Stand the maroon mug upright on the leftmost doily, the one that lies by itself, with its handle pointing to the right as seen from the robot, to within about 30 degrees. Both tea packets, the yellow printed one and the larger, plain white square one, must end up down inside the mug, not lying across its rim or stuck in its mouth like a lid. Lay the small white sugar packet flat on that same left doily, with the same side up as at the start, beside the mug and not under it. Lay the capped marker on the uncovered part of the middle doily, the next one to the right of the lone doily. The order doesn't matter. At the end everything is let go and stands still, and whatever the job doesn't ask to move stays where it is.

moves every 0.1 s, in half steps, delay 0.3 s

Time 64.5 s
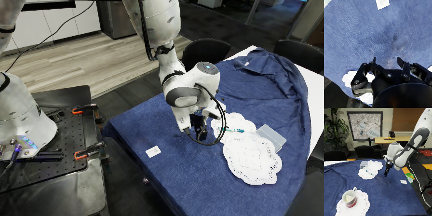C545 R547652362510599502475500597078e467502347

R415480467500484500500
R412482468500482500500
R409484468499482502500
R402486464499480502500
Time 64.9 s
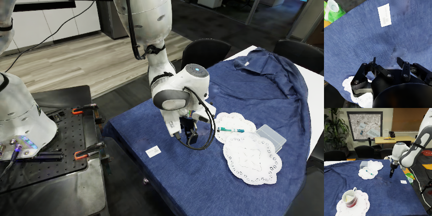C545 R536652357507600502469500595079e464497344

R396490459499478502500
R394494458499478502500
R401494459499478502500
R406506460499478502500
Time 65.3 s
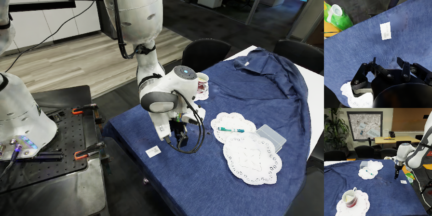C545 R526653354504600502464500593079e462494342

R416512463499478502500
R425516465499478502500
R445522472497482500500
R464528477498484499500
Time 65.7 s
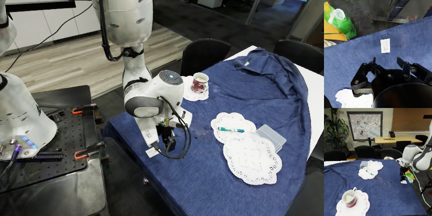C545 R513655350501600501456500590079e460492340

R479532482500488497500
R486532486500488497500
R492528488498490496500
R498524487498492496500
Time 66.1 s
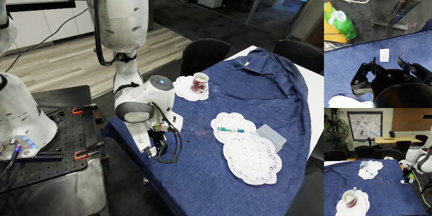C545 R505659347498600500450499587079e461494339

R505522488498494496500
R506520490498494496500
R506522490500494494500
R506518490500494494500
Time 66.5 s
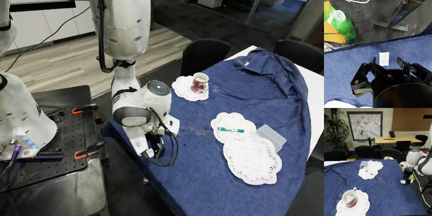C545 R503663347498600500449499586079e464496339

R506512490500494494500
R506506490498494496500
R508502488498494496500
R506500487498494496500
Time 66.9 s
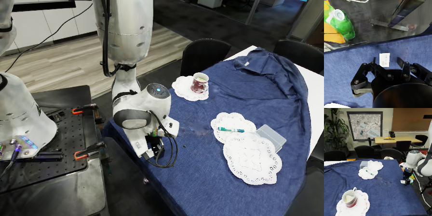C545 R503666347498600500449499586079e465499340

R503500490498494496500
R500500494
hold
R496500502
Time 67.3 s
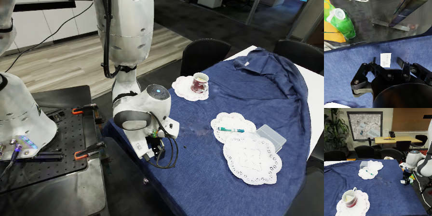C545 R504666346499600500447500585078e466499340

R496498502
R496498499
R496498499
R496498499
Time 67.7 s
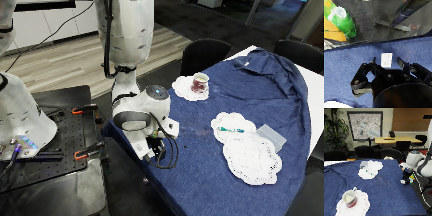C545 R504666346500600499446500584079e466500340

hold
hold
hold
hold
hold
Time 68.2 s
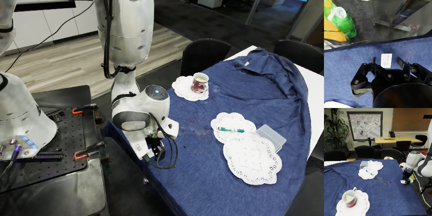C545 R504666345500600499446500584078e466500340

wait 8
R497498500500502500460
R494498500500500500460
R494498500500500500460
R497500500500500500460
R500500500500500500460
R500502500500500500460
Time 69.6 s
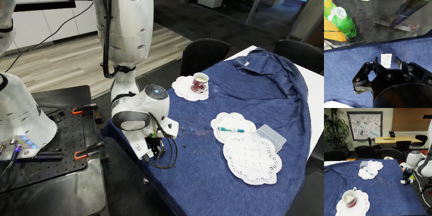C545 R503666345500600499446500584062e466499340

R500504500500500500462
R500504500500500500464
R500504500500500500464
R500504500500500500464
